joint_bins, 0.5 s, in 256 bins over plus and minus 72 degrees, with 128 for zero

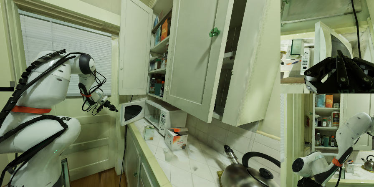R joints 54 20 -2 -113 -64 116 128, 513 369 165, 67 -45 -59, 57 82 2, 0. Camera 59 -418 496, 71 69 -13, 70 -71 7

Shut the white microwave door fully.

126 131 128 132 128 128 127 0
